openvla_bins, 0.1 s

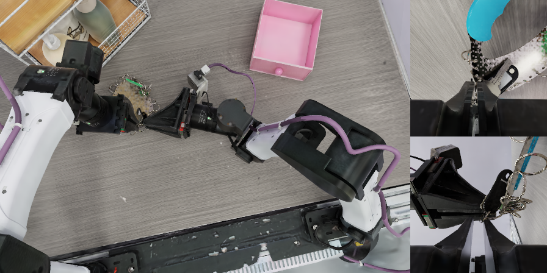R -121 -33 654, -98 -21 6, -1 29 96, 14. L -167 -26 658, 7 18 98, 6 -98 18, 2. Camera 745, 1 -17 -99

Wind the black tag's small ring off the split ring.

128 128 128 128 128 128 44 128 128 128 128 128 128 0
